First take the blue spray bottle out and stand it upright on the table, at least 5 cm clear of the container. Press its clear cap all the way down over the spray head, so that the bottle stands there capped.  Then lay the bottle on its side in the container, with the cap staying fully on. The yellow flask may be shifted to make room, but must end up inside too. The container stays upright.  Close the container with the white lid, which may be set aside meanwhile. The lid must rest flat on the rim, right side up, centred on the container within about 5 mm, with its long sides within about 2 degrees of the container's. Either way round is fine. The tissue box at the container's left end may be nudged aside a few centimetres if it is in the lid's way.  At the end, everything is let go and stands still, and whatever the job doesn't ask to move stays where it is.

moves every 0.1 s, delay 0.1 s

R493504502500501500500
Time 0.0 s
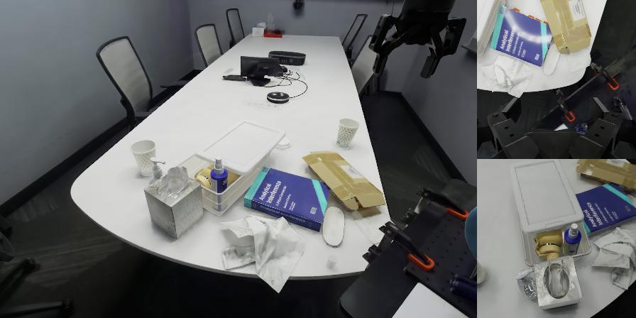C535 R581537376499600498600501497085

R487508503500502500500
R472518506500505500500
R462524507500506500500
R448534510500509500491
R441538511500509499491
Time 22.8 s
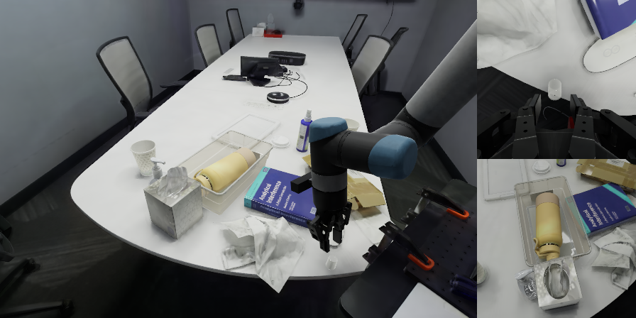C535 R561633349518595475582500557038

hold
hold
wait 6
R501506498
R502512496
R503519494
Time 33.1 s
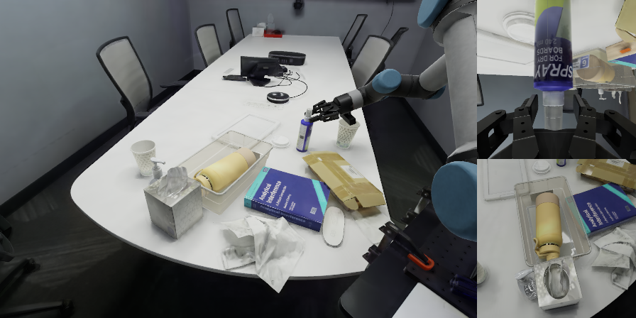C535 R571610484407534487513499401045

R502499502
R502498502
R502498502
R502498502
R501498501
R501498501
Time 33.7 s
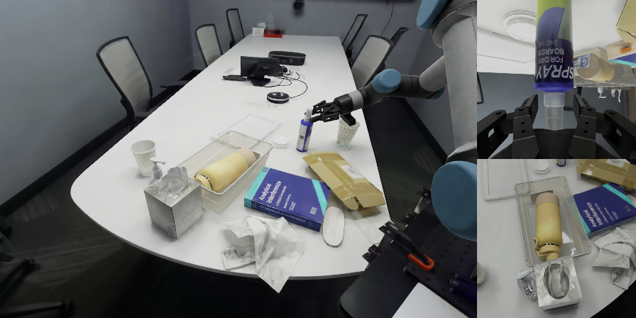C535 R572610484407534487513500401045

hold
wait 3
R500499500500500500460
R500499500500500500460
R500500500500500500460
R500500500500500500473
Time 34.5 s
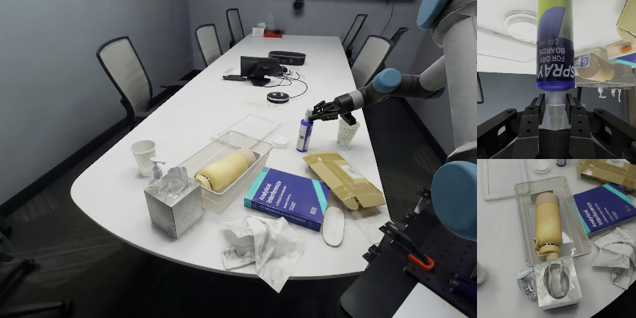C535 R572609484407534488513500401026

R500500500500500500475
R500500500500500500475
R500492500500500500475
R500483500
R494466494
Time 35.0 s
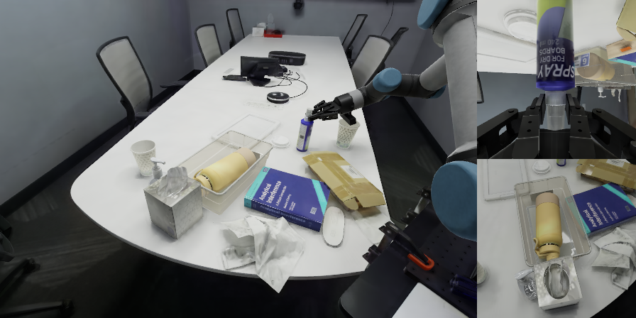C535 R572608484407534488513500401025

R488455488
R479442479
R474436475
R466437466500498499490
R461443461501495498490
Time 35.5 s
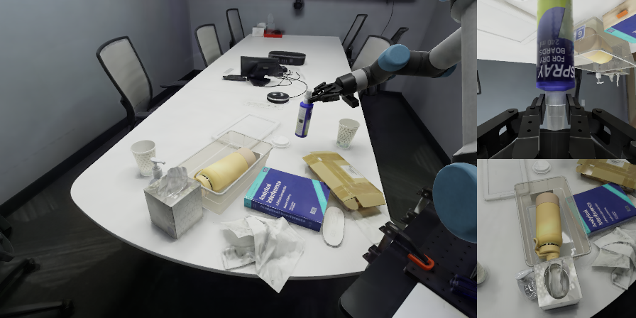C535 R565585477407535488513500401025

R452461452502490496490
R447474447503487495490
R443491443503484493490
R443499442504483492490
R443505441505482492490
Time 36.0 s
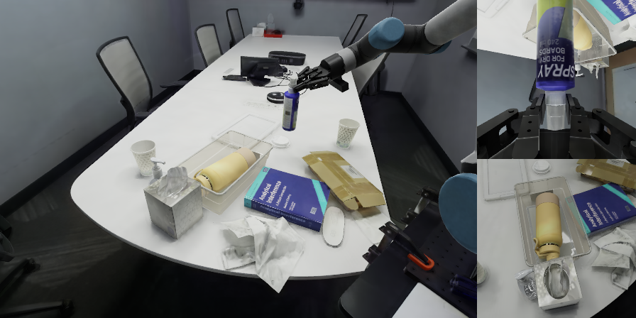C535 R541571453415544472533503406025

R443505441505482492490
R443504441504482492490
R443504442504482491490
R444504442505482492490
R444503443505482492490
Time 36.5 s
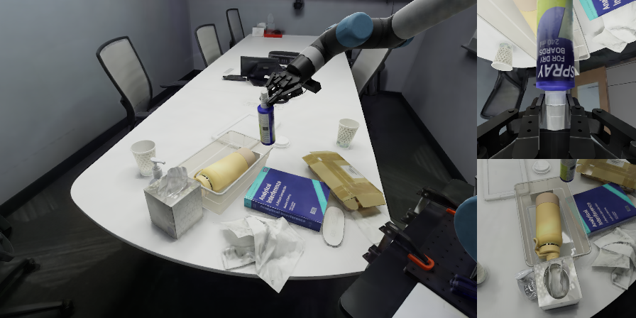C535 R519573429430555455556504417025

R444503443505482492490
R444503443505482492490
R449504448505484493490
R455505454504486493490
R467504467502490495490
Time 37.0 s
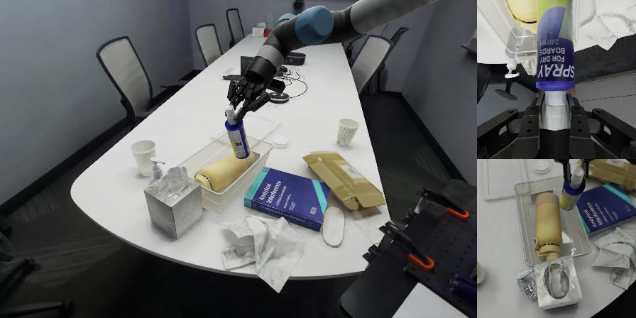C535 R495573405450566444576503435025

R476504476501492496490
R488503488500496498490
R494503494
R499503498
R499503499
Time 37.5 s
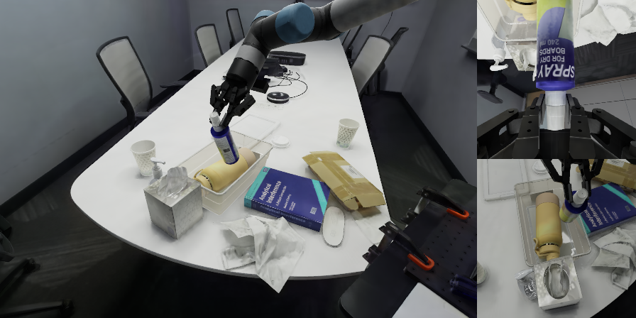C535 R488574397458569441582500442025

R499503499
R499502499
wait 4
R499508499
R498516498501500499490
R497533495503500499490
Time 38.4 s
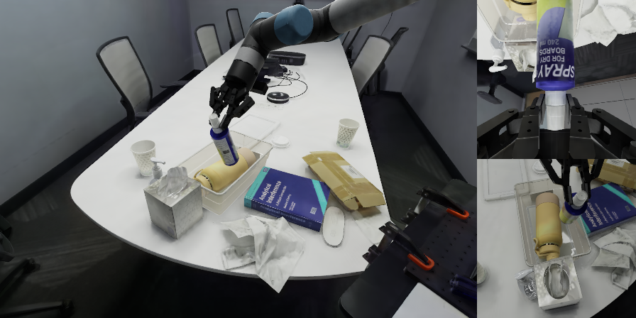C535 R487577397459570441582500442025

R496544493504500498490
R495553491504500497490
R495554492504500496490
R496549493505499495490
R497543494506498495490
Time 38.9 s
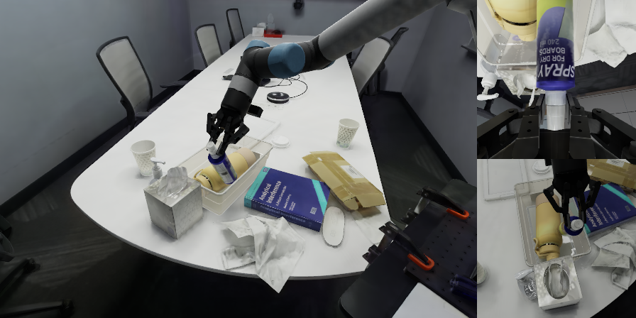C535 R485598394462575446582500443025

R497536496507498493490
R498533497507498492490
R502528504511497488490
R505525510515496485490
R507524513519496482490
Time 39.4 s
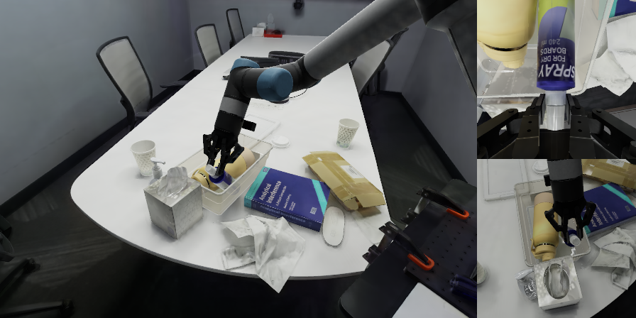C535 R485612395477587457584496446025

R507525512519496482490
R506526509519497482490
R505526508518497483490
R503525506517499485490
R502523505515499487490
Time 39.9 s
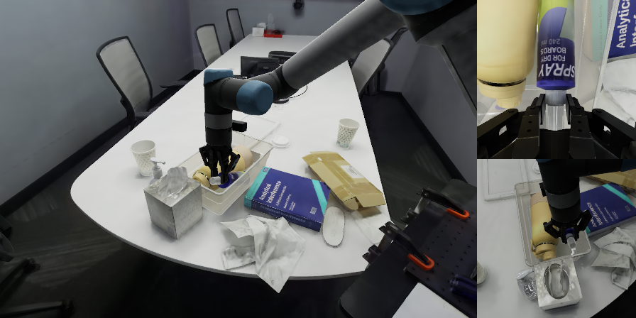C535 R488622398502598482585488448025

R501521504514500489490
R500521503513499489490
R500518503511500491490
R500515502509500493490
R500508502505500497490
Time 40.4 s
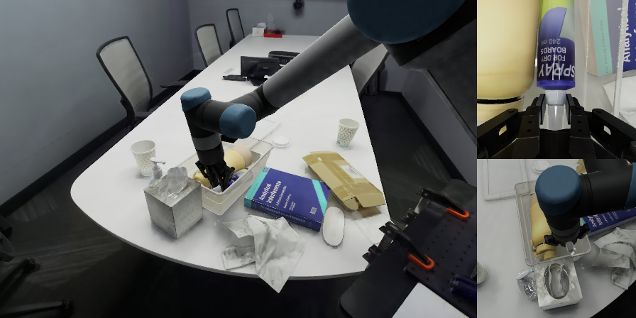C535 R488632400520598502583484446025

R500503501
hold
hold
hold
R500500501500500500514
R500499500500500500510
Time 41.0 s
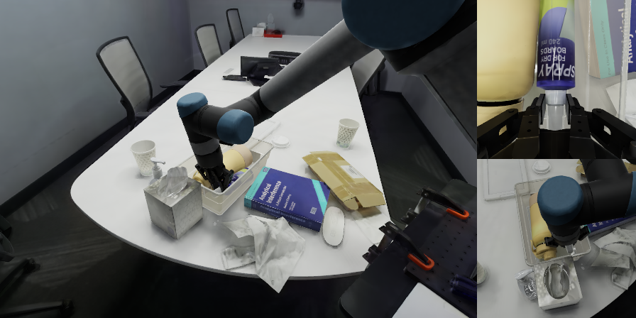C535 R488633400521598505582485446025

R500499500500500500510
hold
hold
hold
R500491500
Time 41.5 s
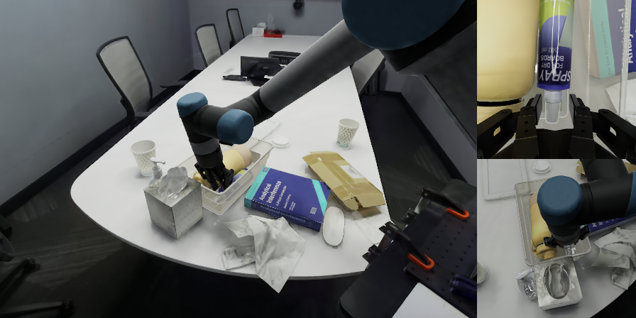C535 R488633400521598505582485446035

R499482500
R499464501
R499452502
R504438512
R508434521
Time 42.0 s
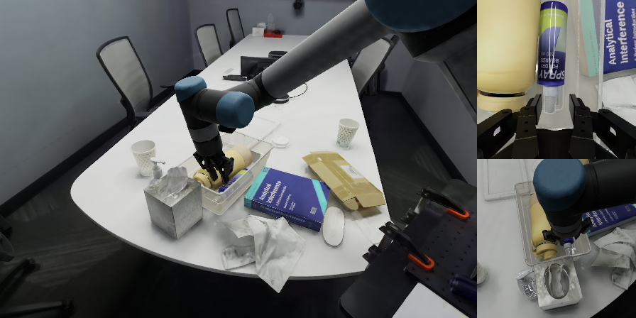C535 R488618400522598505582484446035

R518439540500500504500
R525446551499500508500
R530463557497501513505
R530474554496501516505
R523487541497501513505
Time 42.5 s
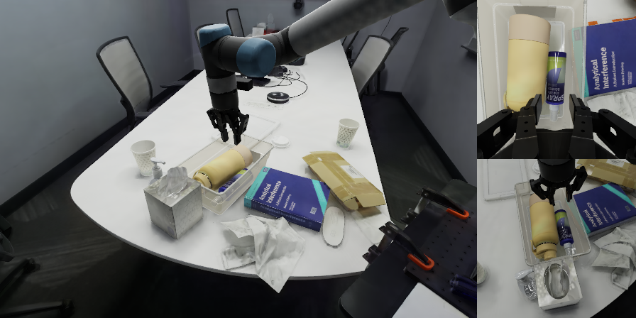C535 R497598419511599502584492446038

R517490530498500510500
R508495513500500504500
R504497506
hold
hold
